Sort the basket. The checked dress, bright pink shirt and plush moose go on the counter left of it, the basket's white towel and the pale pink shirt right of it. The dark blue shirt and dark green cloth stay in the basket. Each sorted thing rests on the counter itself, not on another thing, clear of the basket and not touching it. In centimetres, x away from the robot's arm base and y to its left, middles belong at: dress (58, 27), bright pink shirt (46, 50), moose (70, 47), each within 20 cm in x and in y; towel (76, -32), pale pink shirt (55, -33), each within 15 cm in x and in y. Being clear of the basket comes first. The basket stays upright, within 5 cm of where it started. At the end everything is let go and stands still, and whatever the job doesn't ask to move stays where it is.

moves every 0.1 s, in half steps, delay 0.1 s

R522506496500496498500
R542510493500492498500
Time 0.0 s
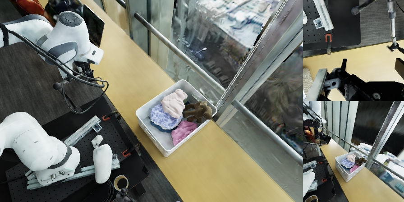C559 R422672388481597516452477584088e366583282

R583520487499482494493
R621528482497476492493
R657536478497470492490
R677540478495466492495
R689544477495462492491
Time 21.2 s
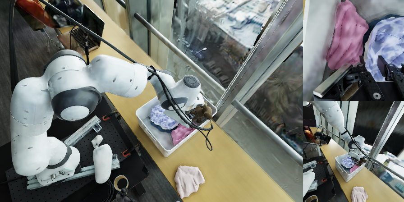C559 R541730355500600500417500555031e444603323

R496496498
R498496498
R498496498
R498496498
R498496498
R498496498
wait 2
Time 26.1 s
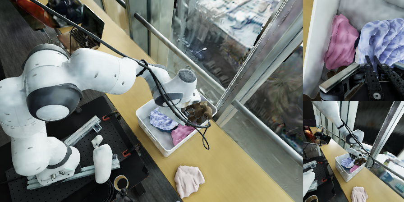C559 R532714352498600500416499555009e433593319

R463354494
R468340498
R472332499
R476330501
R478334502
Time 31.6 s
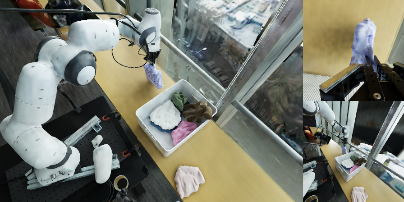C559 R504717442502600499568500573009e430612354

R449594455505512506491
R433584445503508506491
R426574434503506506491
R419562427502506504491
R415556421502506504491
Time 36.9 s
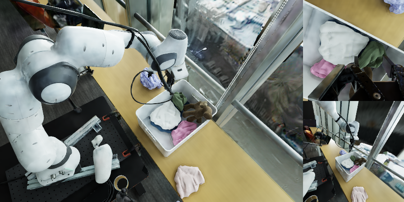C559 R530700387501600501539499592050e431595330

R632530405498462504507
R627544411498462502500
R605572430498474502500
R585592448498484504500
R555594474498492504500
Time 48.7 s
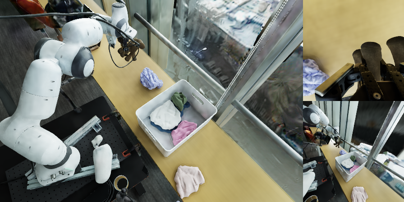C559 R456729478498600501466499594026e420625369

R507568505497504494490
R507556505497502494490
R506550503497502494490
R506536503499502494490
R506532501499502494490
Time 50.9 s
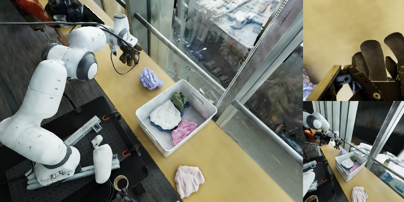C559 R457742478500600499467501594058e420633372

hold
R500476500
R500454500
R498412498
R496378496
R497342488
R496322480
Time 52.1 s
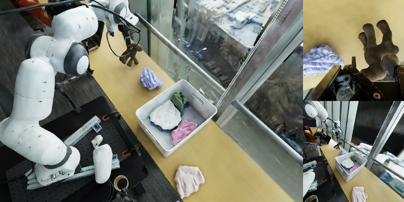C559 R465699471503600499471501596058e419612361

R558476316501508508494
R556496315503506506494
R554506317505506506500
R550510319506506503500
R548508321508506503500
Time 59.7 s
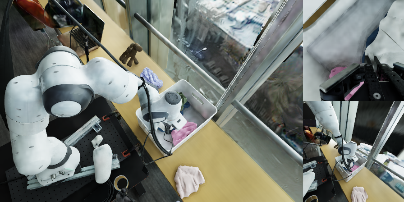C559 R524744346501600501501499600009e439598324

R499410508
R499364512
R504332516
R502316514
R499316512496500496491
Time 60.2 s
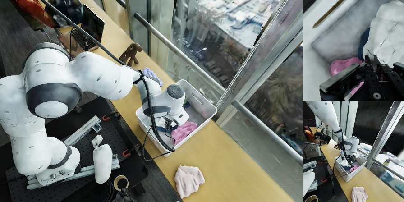C559 R524725348499600504500496600009e432592320

R499322510494502497491
R501326508494504497491
R503330508492504497491
R507330507492506497491
R507332509491506495491
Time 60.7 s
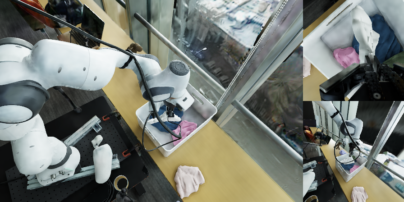C559 R523694351498600504499496600009e419584313

R509332509493506495491
R511334509493506495491
R511336509492506497491
R513384505492506497491
R514430502491506495491
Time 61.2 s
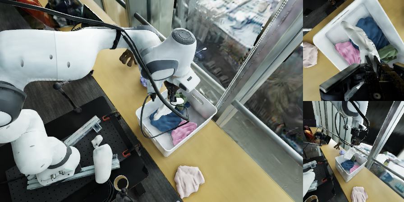C559 R522665353498600505498495600009e412581310

R516472498491506495491
R516492496492506497491
R514496496492506497491
R514496496492506497491
R514496500492506497491
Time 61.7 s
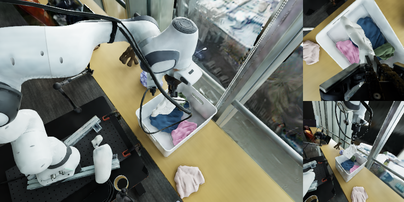C559 R522663353499600503499497600009e411581309

R512496501496504498491
R510496501
R506498499
hold
hold
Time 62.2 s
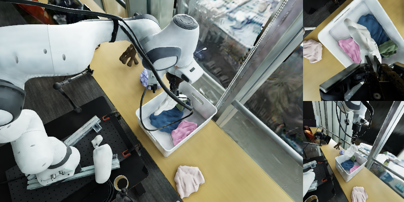C559 R524662353500600501501499600009e412581310

hold
hold
hold
hold
hold
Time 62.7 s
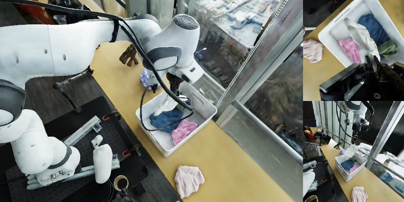C559 R524662353500600501501499600009e413581310

R516498484500504498491
R535498470502510496491
R566496442503518492491
R594494423503526488491
R619496410504532485491
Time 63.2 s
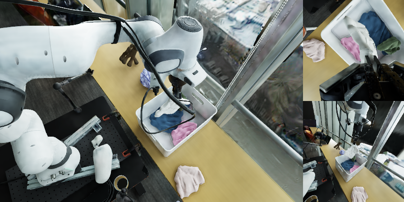C559 R529661347502600501507499600009e415582310

R632500405504534483491
R641510410506536483491
R643518415508538483491
R645536425510540481491
R647550431510540481491
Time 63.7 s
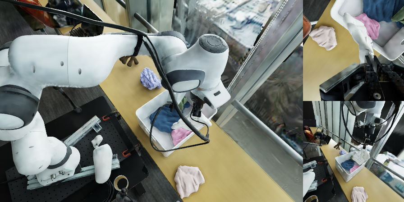C559 R551662328512599500529497596009e425587311

R642572442508528485491
R639588450507514489491
R633606463505504491491
R628618472505496493491
R619630485505492493491
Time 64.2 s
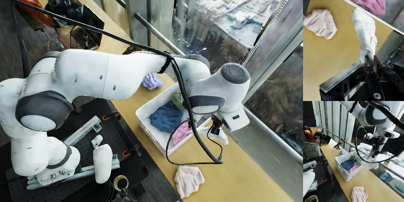C559 R572677318518598499540494591009e441597313

R612636493505490493491
R604640496505490493491
R598642495505490491491
R585640486505490493491
R574638476505490493491
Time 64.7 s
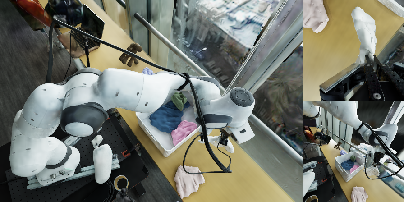C559 R586703316519598498536495593009e456614315

R554628464508492495491
R541618457508494499491
R525610451508496501491
R514604448508496503491
R504602443508496503491
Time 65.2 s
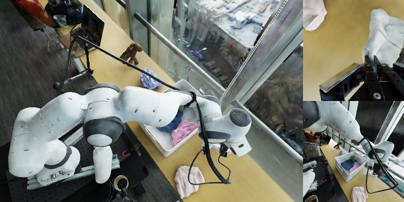C559 R590726309516599498534497594009e464629312

R497600442508496501491
R493600440508498501491
R489600439508498501491
R490590445508498501491
R490582451508498501491
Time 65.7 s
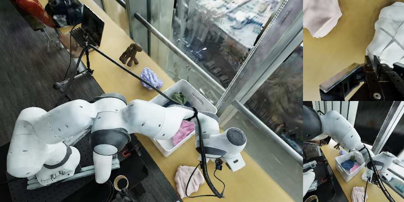C559 R587744298511599497534499594009e468637308

R498554468508498499523
R506530483510498497523
R511512495509498495522
R512504499509498495513
R510504499509498495500
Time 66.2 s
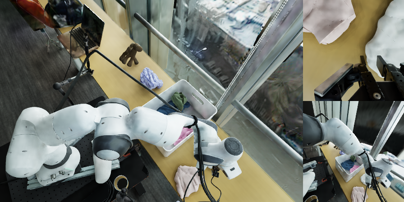C559 R586750294510600497534499594033e469641306

R508506497509498495500
R505508493508500495500
R503506494
R500504498
R498502502
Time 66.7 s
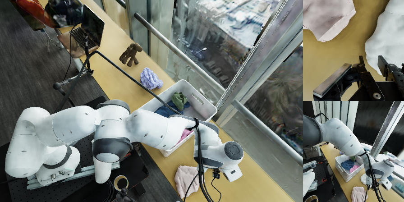C559 R587750293512599501534495594032e469641305

R498500504
R498500504
hold
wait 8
R498500496
R498498496
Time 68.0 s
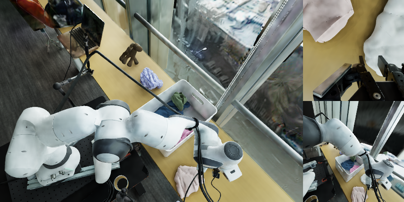C559 R587751294512599502533494594032e469641305

R498498496
hold
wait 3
R498474502
R498450502
R498408502
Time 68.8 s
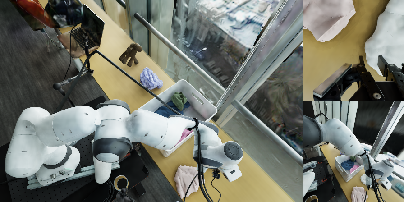C559 R587750293512599501533495594032e469640305

R494374503
R483342506
R475324509501500506500
R455322525501500508500
R436328541499500508500
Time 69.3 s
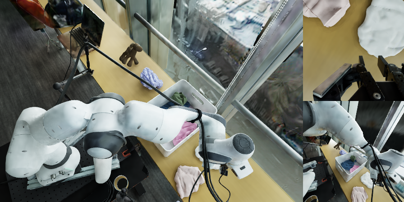C559 R589723295515599502533493594032e464627306

R420364559493480509500
R407396569487460512500
R395434582485442512500
R387458589483432512500
R377476602483426512500
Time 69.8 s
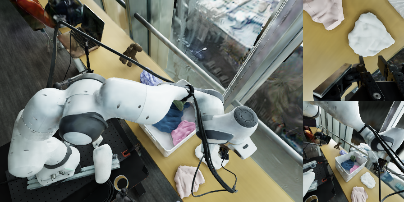C559 R577702309511599500512498599032e453609311

R372486611483424510500
R372492615485424508500
R374496613485424506500
R385508602484422504500
R395520590484422504500
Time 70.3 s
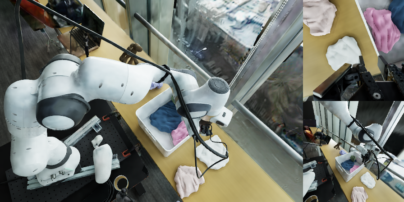C559 R555703333505600496467506594032e441598316

R414542574486432502500
R429560562488440501500
R447584546492460499500
R462602535494474497500
R482614520496486496500
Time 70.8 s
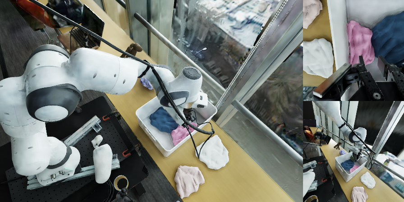C559 R539716346505600493440508580032e437595320

R499626512496490496500
R513614505496494496500
R521600504498494496500
R525562503498496496500
R527530505
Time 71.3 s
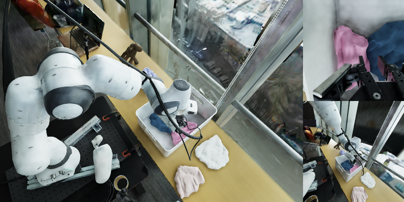C559 R536737347505600492438509578032e442600323

R529506505
R529494507
R529492507
R529492507
R525496505
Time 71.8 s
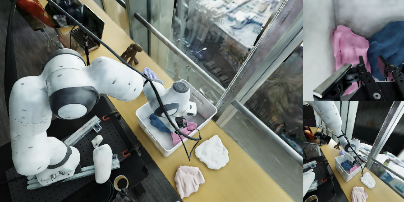C559 R537737347506600492437510577032e443602324

R516502502
R510506499
R504508498
R500504498
hold
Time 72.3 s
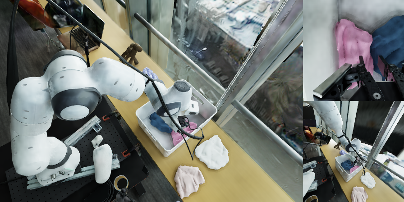C559 R540738348507599492437511577032e444603324

R496498500
R496496500
R496496498
R496496498
R496496498
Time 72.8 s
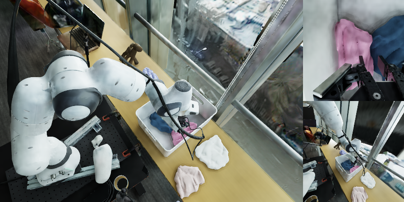C559 R539738348506599492437511577032e445603324

R496496498
R498496498
R498496498
R498496498
R498496498
R498496498
R498496498
R498498498
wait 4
R496508498
R496512496
R498514496
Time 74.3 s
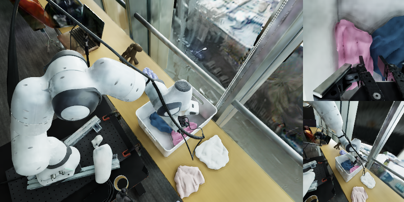C559 R539738348506599491437510577032e445603324

R500518496
R502522498
R504520498
R508524499
R510526501
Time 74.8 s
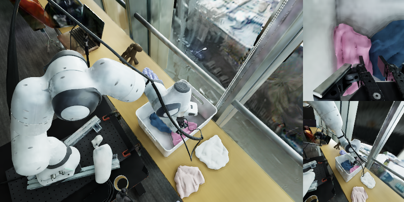C559 R537739347505599491437510577032e445603324

R512530503
R514534502
R515536504
R517536504
R517536504
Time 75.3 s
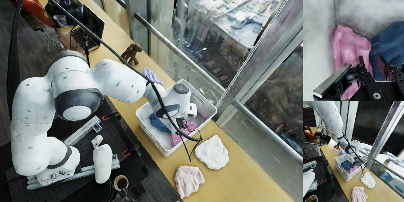C559 R537742347504599491437510577032e446604324

R517534504
R517534504
R517536504
R517538504
R517540504
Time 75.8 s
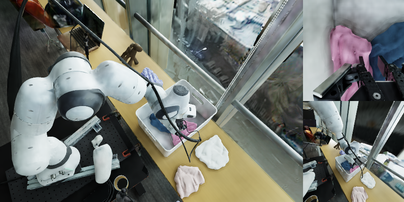C559 R537744347505599491437510577032e447605324

R500500500500500500500
R500500500
hold
hold
R500502500500500500468
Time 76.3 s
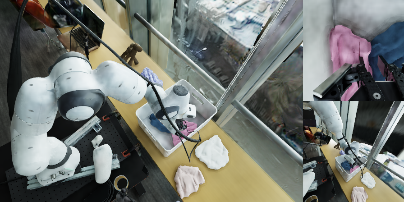C559 R537744347505599491437510577032e447606325

R500502500500500500468
R500502500500500500472
R500502500500500500481
R500502500500500500483
R500502500500500500483
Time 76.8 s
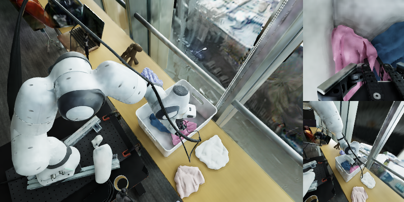C559 R537744347505599491437510577018e447606325

R500502500500500500483
hold
hold
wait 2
R500456500
R500412500
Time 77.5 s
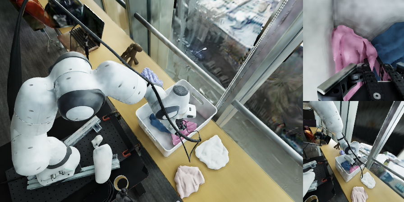C559 R537744347505599491437510577018e445604324

R500368500
R500336500
R496324500
R494324501
R494330503
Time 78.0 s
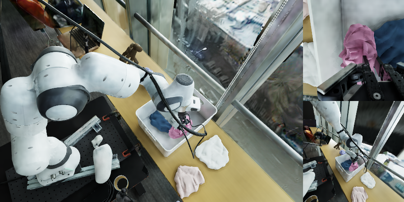C559 R537719346504600491438510578018e437595320

R496336502
R498338504
R503340506500494500490
R505342508500494500490
R507344507500494498490
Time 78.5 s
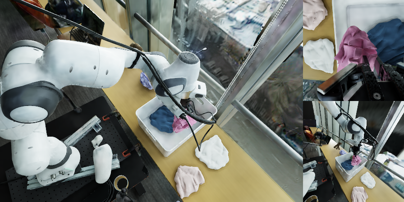C559 R536693346504600491439510579018e426588315

R507390509500492498490
R507434509500492498490
R507474509500492500490
R509494509498494500490
R511498509498494500490
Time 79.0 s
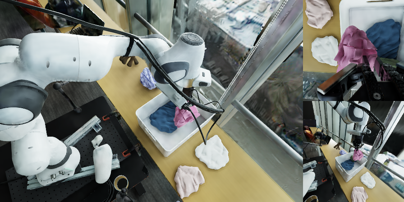C559 R535676346505600491439510579018e421585313

R511498509500494500490
R513498509500494500490
R513498507
R508498503
R506498501
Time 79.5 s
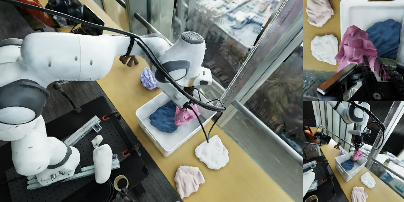C559 R536676347505599491437510577018e422585314

hold
hold
hold
R496500502
R496500502
R496500502
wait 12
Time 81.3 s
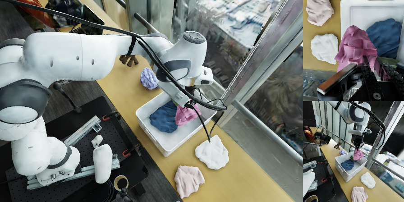C559 R537676347505599491436510577018e422585314

R481500514500508500490
R465500530500516500490
R436498559502530500490
R412494580502540498490
R392490597504550498490
R381488602504554498490
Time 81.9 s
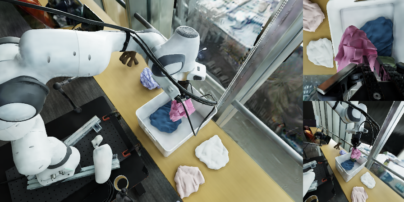C559 R528676358503600492450509586018e419584315

R377488602504556498490
R376490600504558498490
R378492598504558498490
R380494596504560498490
R382494596504560498490
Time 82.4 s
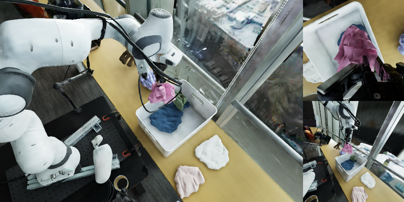C559 R508675377501600493478507597018e411582315

R384494596504560498490
R384492598502560498490
R386492597502560498490
R386492599504560498490
R388492599504560498490
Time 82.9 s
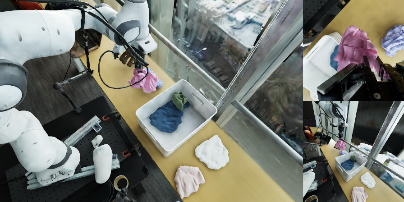C559 R483674400500600496517504598018e405580316

R388496599504560498490
R390500599504562498490
R393512601504566498490
R397524604506570497490
R405548607506564499490
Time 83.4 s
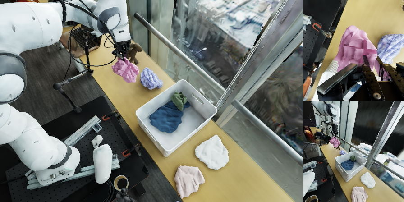C559 R463673417499600497549503587018e402580319

R411570607506558499490
R425598599504546500490
R434618590504538500490
R450636576502530498490
R463646563502526498490
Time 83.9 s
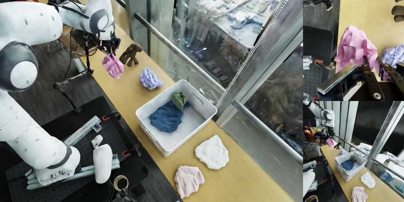C559 R444689434498600500574502567018e404584329

R472652553500524496490
R475656549502522496490
R482652550501522494490
R488650552501520494490
R504632552501516494490
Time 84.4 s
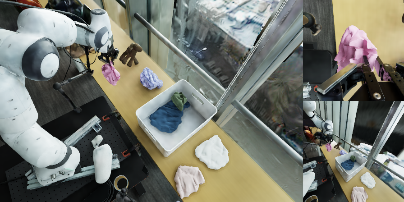C559 R437717441497600499582502557017e410592342

R520618554502510496490
R539602560502506496490
R552594565504504496490
R556586564504502496490
R553582562504502496490
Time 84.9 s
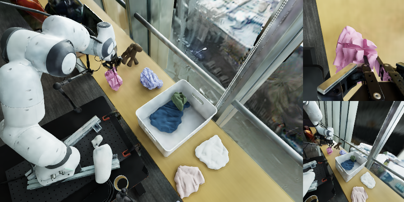C559 R441735448497600499585503553017e416601353

R538560550502500496515
R524544538502498496515
R515534524500498496515
R510526517500498496507
R510516515
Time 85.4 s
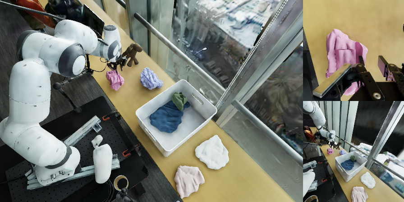C559 R444741452497600500585503552033e419608358

R510512513501498494500
R507510511
R505508508
R503504506
hold
